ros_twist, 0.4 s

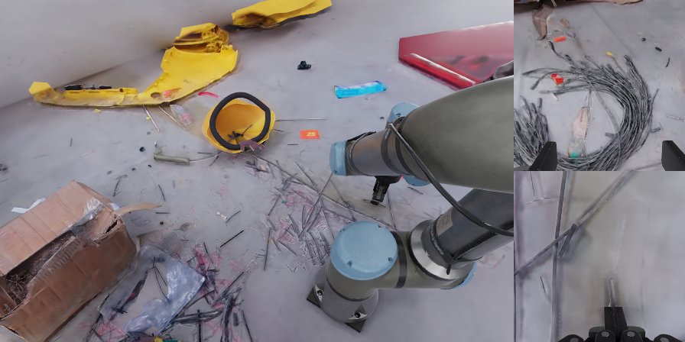R 36 -678 19, 0 1 -100, 15 -99 -1, 3. L 378 433 435, 52 0 -86, -2 -100 -2, 87. Camera -16 7 795, 39 -56 -73, -83 -56 -1

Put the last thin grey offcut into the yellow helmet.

right_twist: {linear: {x: 0.000, y: 0.000, z: 0.055}, angular: {x: 0.00, y: 0.00, z: 0.00}}
right_gripper: {position: 0.000}
left_twist: {linear: {x: 0.000, y: 0.000, z: 0.000}, angular: {x: 0.00, y: 0.00, z: 0.00}}
left_gripper: {position: 0.087}
